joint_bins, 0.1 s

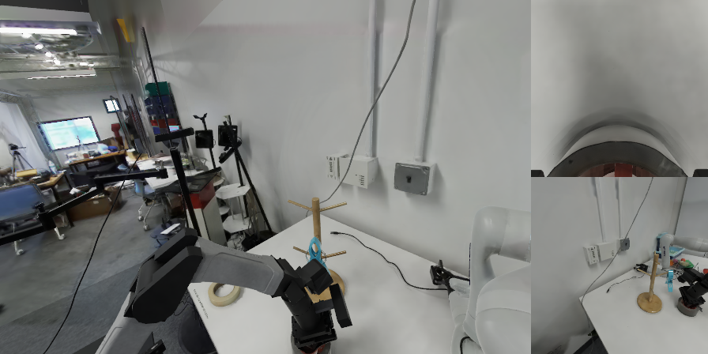R joints -11 133 94 -33 9 27, 456 -99 28, 27 -22 -94, -64 -77 -1, 30. Camera 213 -386 641, 51 79 -33, 81 -58 -13

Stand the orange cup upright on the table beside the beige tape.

129 124 128 125 129 128 143
